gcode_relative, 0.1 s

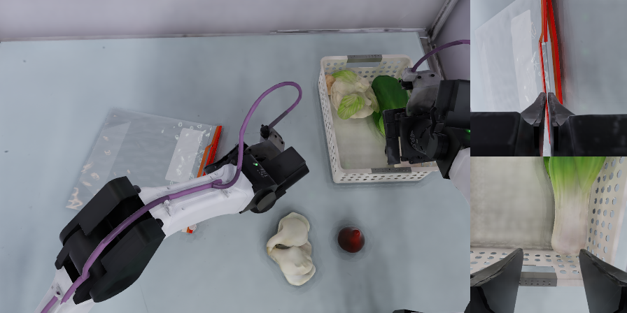R 359 -373 106, 61 -3 -79, 8 -99 10, 60. L 359 10 37, 74 34 -58, -29 -62 -73, 2. Camera -8 -25 809, 45 -2 -89, -4 -100 0

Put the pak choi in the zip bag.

T1 G91 G1 X-0.2 Y0.3 Z-0.1 A0.2 B0.0 C0.4 S59.6
T2 G91 G1 X0.0 Y0.0 Z0.0 A0.0 B0.0 C0.0 S0.0
